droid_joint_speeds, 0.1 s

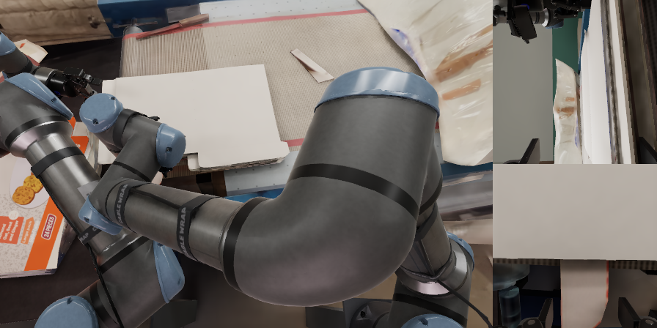R joints -21 -127 -86 -57 90 56, 372 285 24, 0 -1 -100, 22 -97 1, 63. L joints -48 -162 -36 -159 52 268, 625 463 71, -18 -98 -4, 1 4 -100, 88. Camera 73 -6 760, 42 4 -90, 4 -100 -2

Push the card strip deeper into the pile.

[0.00, 0.06, 0.05, -0.11, 0.00, 0.00, 0.27, 0.00, -0.03, -0.03, 0.10, 0.00, 0.00, 0.00]
